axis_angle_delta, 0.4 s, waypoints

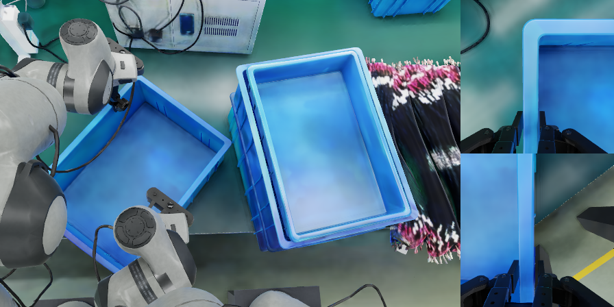R 209 55 156, 0 0 -100, -62 -79 0, 27. L 580 170 158, 0 0 -100, -62 -79 0, 23. Camera 142 -46 1167, 28 -10 -96, -4 -100 9

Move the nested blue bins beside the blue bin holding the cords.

right position: -0.1 0.0 0.1; rotation: 0.95 0.13 0.28 0.4; gripper: 0.0
left position: -0.1 0.0 0.0; gripper: 0.0
